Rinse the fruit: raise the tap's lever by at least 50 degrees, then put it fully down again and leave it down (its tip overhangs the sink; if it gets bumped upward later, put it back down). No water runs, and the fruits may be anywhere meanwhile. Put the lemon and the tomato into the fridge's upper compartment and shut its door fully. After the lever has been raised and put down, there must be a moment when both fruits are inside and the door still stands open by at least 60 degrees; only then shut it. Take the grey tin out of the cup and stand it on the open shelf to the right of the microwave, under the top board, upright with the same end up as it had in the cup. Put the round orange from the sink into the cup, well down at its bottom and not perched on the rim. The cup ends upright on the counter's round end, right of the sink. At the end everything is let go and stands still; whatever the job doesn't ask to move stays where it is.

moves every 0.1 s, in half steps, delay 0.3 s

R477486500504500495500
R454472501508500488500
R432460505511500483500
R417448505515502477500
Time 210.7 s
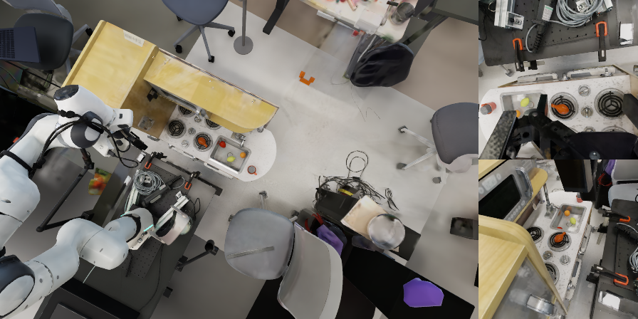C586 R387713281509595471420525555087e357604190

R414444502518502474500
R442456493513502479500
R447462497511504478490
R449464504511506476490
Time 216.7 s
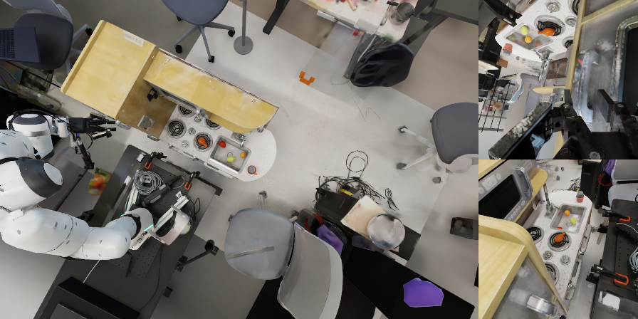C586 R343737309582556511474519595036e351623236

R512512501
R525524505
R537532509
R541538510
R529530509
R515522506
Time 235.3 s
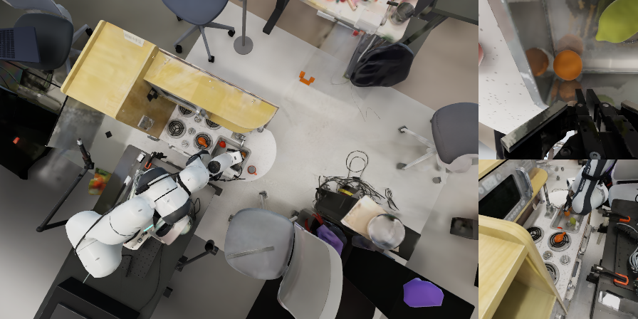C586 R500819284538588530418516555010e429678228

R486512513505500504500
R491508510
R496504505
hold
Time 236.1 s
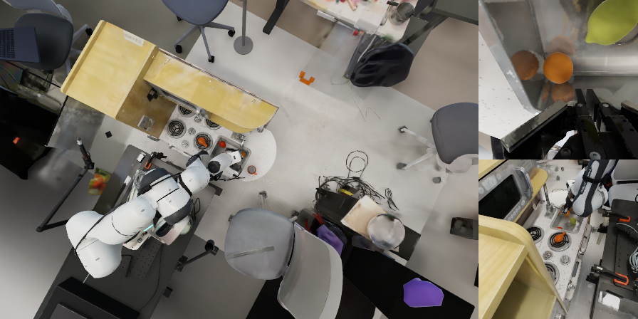C586 R498821286536588532418514555010e430680227

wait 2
R504496507501500498500
R508494515504500495500
R513494520504500495500
R514496525504500495500
R514500525
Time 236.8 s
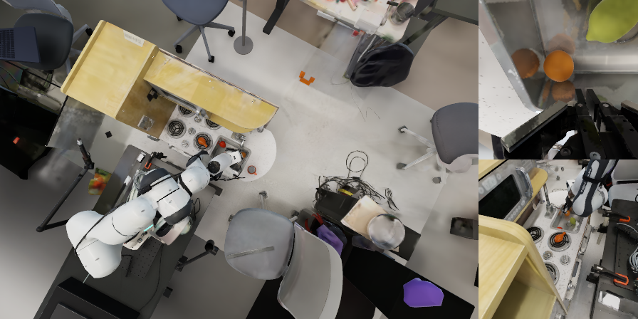C586 R499820287537587533418514555010e430680227

R512500524
R511502526501498496500
R511502526
R511502526
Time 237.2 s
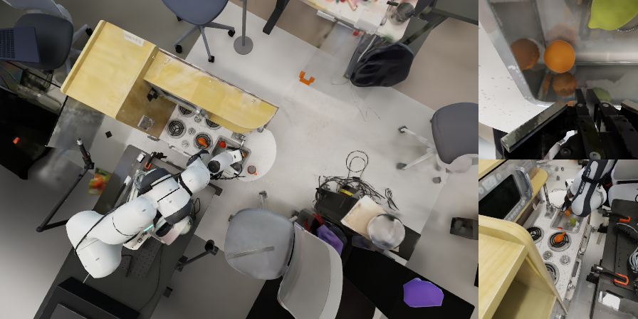C586 R501819289538586535418514556010e430682227

R511502526
R509500526
R509498526
R506484521
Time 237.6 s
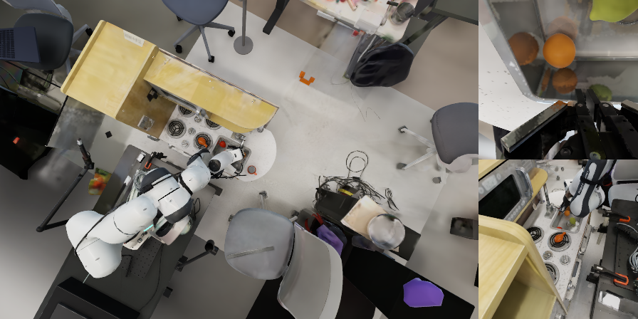C586 R502820291539585535418515555010e430682228

R503470518
R500456513
R500442508
R498428508
R500416508
R502410515
R504406522
R503402520
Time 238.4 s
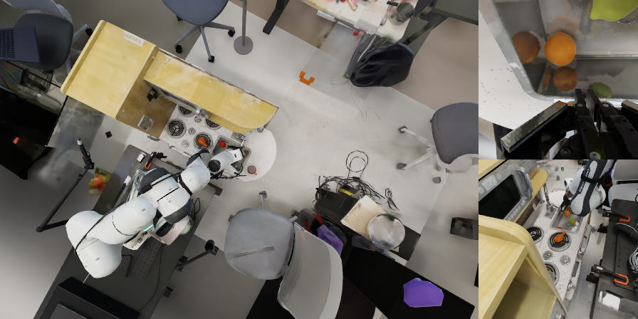C586 R501817290539585535418514556010e430679227

R497398516
R491398510
R479408492
R481418492496502505500
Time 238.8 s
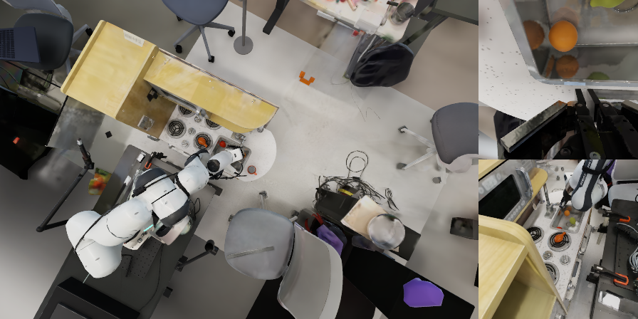C586 R502807292540584536418515555010e429672227

R489422501496504507500
R499444510497510510500
R500464515499514512500
R497480516499514512500
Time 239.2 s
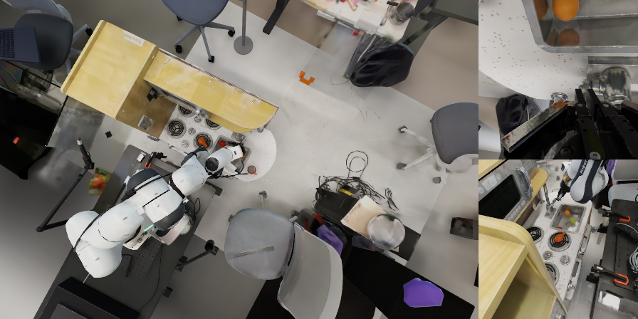C586 R503795294541583538419515556010e427663227

R500492515499514510500
R502496513500514508500
R507498512500514508500
R509500513500514508500
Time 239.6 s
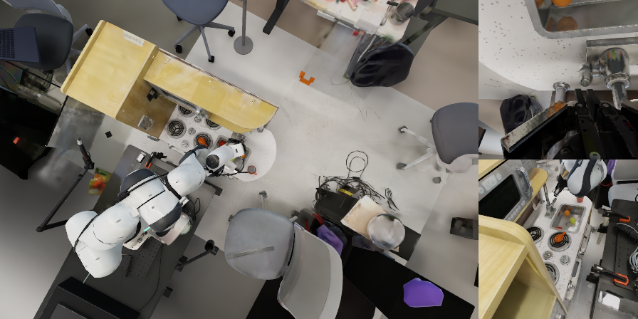C586 R504791297540584538421510560010e426660227

R510500515500514508500
R507502512500512506500
R503504509498508506500
R501508504496506505500
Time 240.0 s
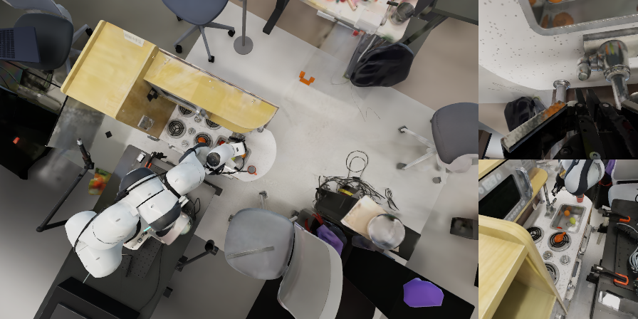C586 R505790299540584537424507565010e425660227

R501508502496506505500
R499506502497504503500
R499504502497504503500
hold
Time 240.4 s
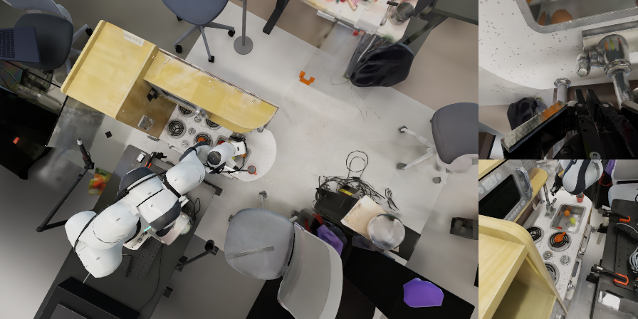C586 R506790299540584537425506566010e425660228

hold
hold
R504500495
R504500495
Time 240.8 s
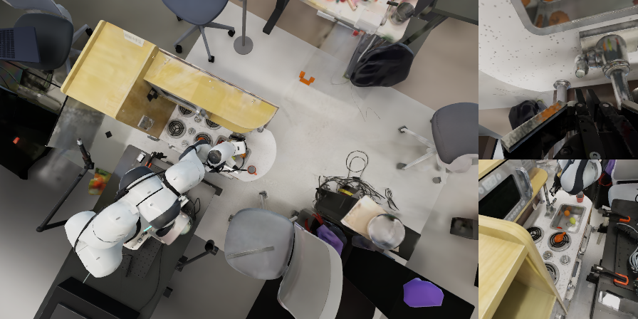C586 R505790300539585536427505568010e425660229

R501500496
hold
hold
hold
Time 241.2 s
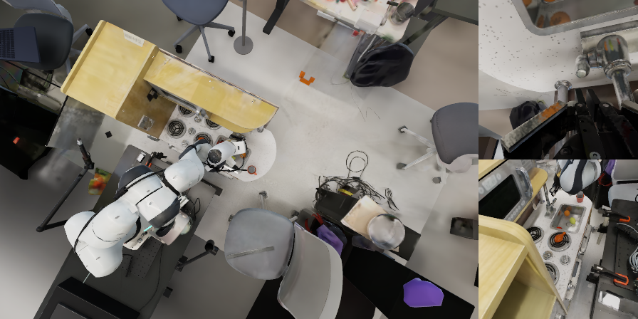C586 R506790300539585535427506568010e424660229

R501502504
R503504509
R506506514
R506506514
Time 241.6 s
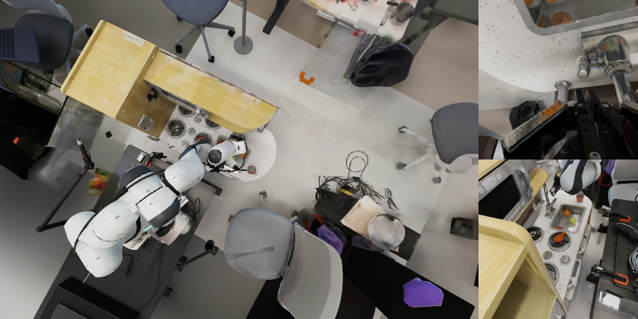C586 R506790300539585535426506567010e424660229

R508510515
R508514515
R509516513
R509520511
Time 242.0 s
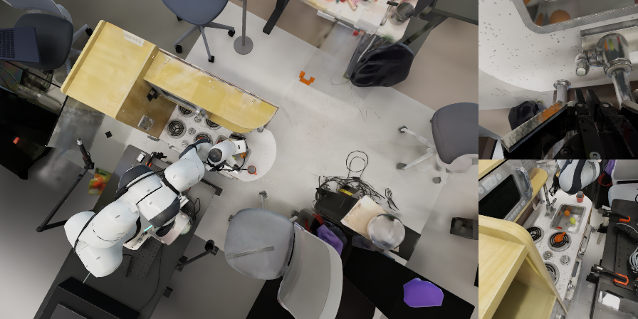C586 R506791301539585535426506567010e424661230

R508522509
R508520509
R507522506
R505522504
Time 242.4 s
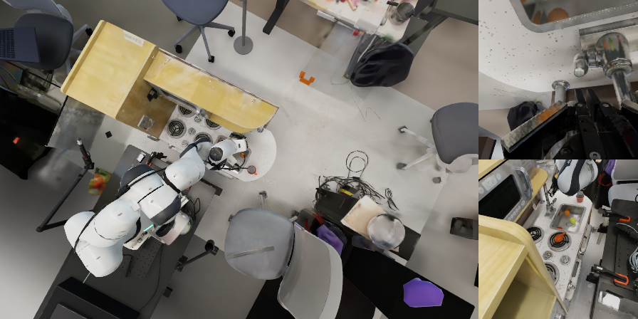C586 R507793303539585535426506567010e424664231

R505520504
R502516499
R500514494
R498512491
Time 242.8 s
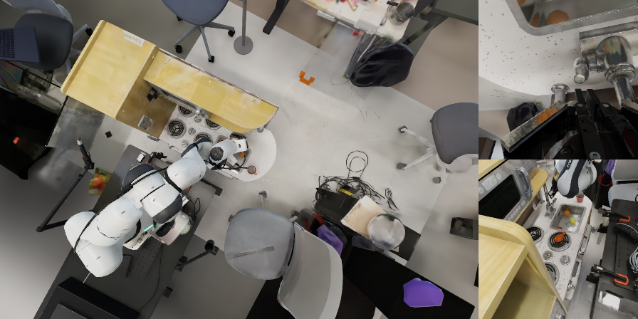C586 R507796303538585535426506567010e425666231

R498508491
R497506489
R496506486
R494508484
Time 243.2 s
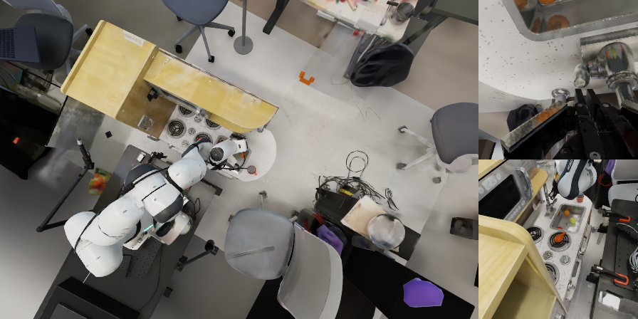C586 R507798302538586534426506567010e425667231

R494506486
R492506483
R491508483
R491508481
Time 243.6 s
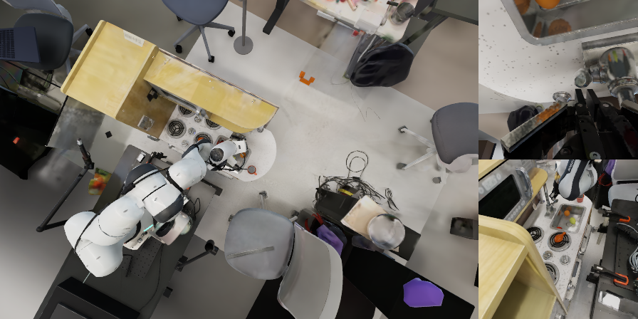C586 R506799301538586534426506567010e425668231

R492506483
R492508485
R494510486
R492512485
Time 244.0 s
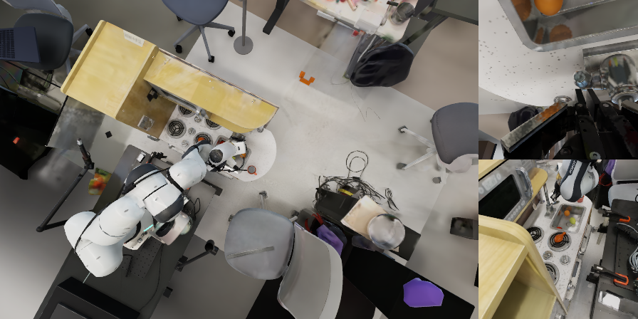C586 R506800299538586534426506567010e425668231

R493510488
R493510488
R495512490
R495514490
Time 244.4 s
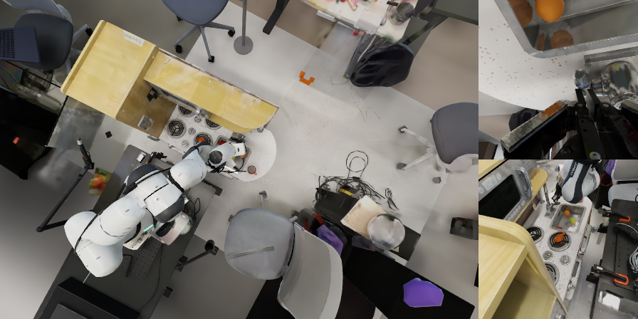C586 R505802298538586533427506568010e426669231

R497510491
R498512493
R497512495
R499514496
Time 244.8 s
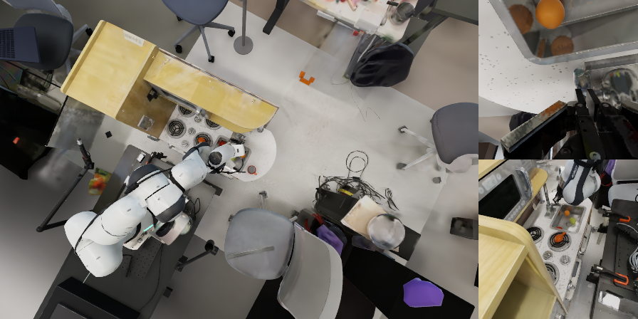C586 R504805297538586533427506568010e426670231

R501512498505498497500
R502514499505498497500
R506514502505498497500
R505514504506498495500
